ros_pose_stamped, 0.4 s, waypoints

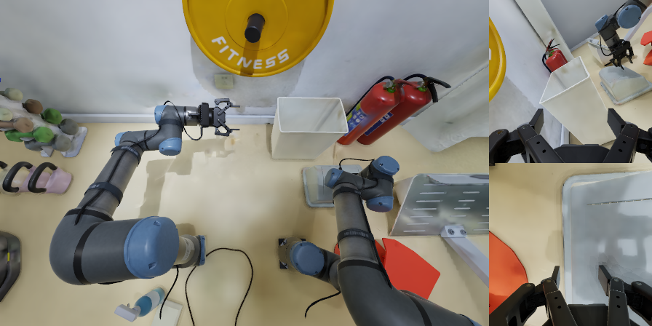R 275 -561 119, -13 0 -99, 99 4 -13, 56. L 532 -32 381, 12 -97 -20, -86 0 -52, 88. Camera 72 -47 1022, 37 -1 -93, 1 -100 1
right_pose: {position: {x: 0.2746, y: -0.5606, z: 0.1189}, orientation: {x: -0.691, y: -0.720, z: 0.047, w: 0.048}}
right_gripper: {position: 0.0558}
left_pose: {position: {x: 0.5322, y: -0.0316, z: 0.3811}, orientation: {x: 0.415, y: -0.652, z: 0.571, w: 0.275}}
left_gripper: {position: 0.0875}

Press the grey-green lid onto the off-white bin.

right_pose: {position: {x: 0.2652, y: -0.5624, z: 0.0654}, orientation: {x: -0.694, y: -0.717, z: 0.047, w: 0.048}}
right_gripper: {position: 0.0564}
left_pose: {position: {x: 0.5322, y: -0.0316, z: 0.3810}, orientation: {x: 0.415, y: -0.652, z: 0.571, w: 0.275}}
left_gripper: {position: 0.0876}
